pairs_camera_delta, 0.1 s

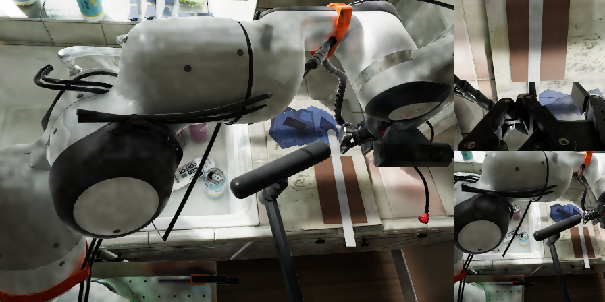R 296 -5 700, -9 41 91, -100 -3 -8, 48. Camera 740, 11 -42 -90

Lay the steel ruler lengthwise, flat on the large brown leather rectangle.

position x=+3 y=+1 z=+2 rotation rx=-0.5 ry=+0.6 rz=-0.3 grip=+1
